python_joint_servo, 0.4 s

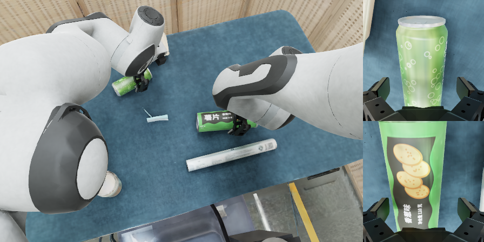R joints 7 9 -4 -147 37 154 20, 442 -212 60, 3 26 -97, -99 10 0, 85. L joints -13 43 -6 -93 33 131 -20, 671 96 46, 11 33 -94, -89 -38 -24, 85. Camera 165 -6 776, 39 -6 -92, -18 -98 -1
right.servo_j([0.119, 0.154, -0.076, -2.573, 0.645, 2.681, 0.343])
right.gripper.move(0.085)
left.servo_j([-0.224, 0.748, -0.107, -1.616, 0.575, 2.278, -0.354])
left.gripper.move(0.085)

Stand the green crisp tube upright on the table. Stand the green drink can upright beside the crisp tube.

right.servo_j([0.120, 0.256, -0.056, -2.523, 0.692, 2.728, 0.302])
left.servo_j([-0.227, 0.780, -0.095, -1.612, 0.593, 2.327, -0.379])
